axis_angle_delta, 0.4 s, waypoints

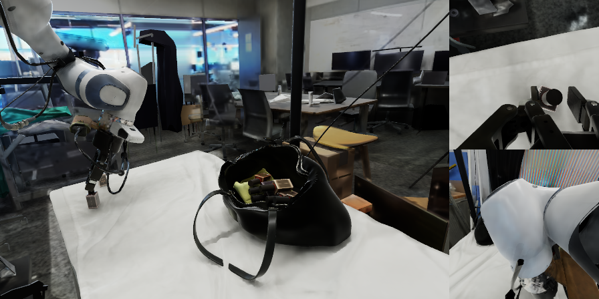R 364 333 75, -49 8 -87, 16 99 0, 37. Camera 317 -473 397, 51 80 -32, 83 -55 -4

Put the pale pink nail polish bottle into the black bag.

position: 0.1 0.0 0.0; rotation: 0.46 -0.89 0.07 0.2; gripper: 0.0
